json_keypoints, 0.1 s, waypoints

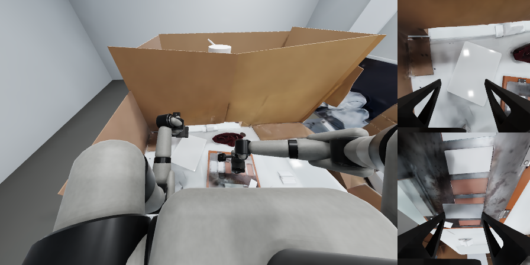R 376 -162 65, -3 -13 -99, 98 -18 -1, 73. L 538 191 179, 48 1 -87, 0 -100 -1, 89. Base. Camera 65 60 693, 69 1 -72, 0 -100 -1
{"right": {"points": [379.6, -146.7, 184.1, 330.3, -154.2, 65.5, 421.8, -170.5, 64.9]}, "left": {"points": [480.2, 190.3, 284.2, 538.5, 136.4, 178.9, 538.3, 245.4, 179.5]}, "base": [0.0, 0.0, 0.000]}

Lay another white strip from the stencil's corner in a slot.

{"right": {"points": [386.1, -132.9, 173.2, 340.4, -143.7, 54.3, 427.9, -156.2, 54.6]}, "left": {"points": [480.1, 190.3, 284.2, 538.5, 136.5, 179.1, 538.4, 245.5, 179.6]}, "base": [0.0, 0.0, 0.002]}
